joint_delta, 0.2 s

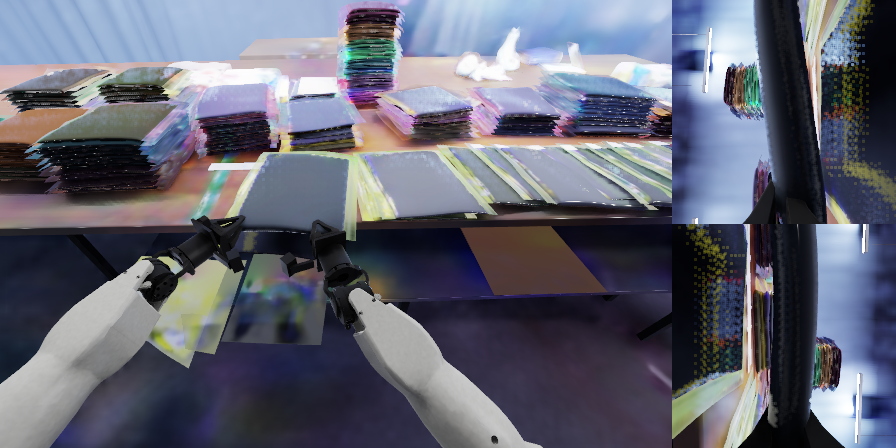R joints -16 -11 42 107 81 -25 23, 618 104 83, 94 35 1, -1 0 100, 10. L joints 4 55 -13 -105 -36 -16 2, 637 287 84, 81 -59 -1, 0 1 -100, 5. Torso joints -374. Base. Head 0 44. Camera 158 56 513, 73 1 -68, 0 -100 -2

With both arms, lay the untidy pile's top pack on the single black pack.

R500518517482515484493490 L485513510518503474477495 B500500500
